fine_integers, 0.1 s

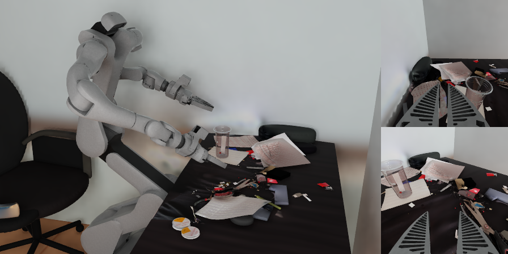R 501 -39 84, 47 67 -58, 81 -58 -2, 66. L 353 309 208, 91 12 -40, 13 -99 0, 16. Camera 967 -1665 860, -32 88 -34, 94 34 0
50117,-3924,8414,-21935,-11144,-11215,6580,35280,30947,20772,-25588,-1687,-16803,1649

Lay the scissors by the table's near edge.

51680,-6387,8483,-23276,-11836,-9530,6096,35275,30947,20749,-25590,-1684,-16806,1834
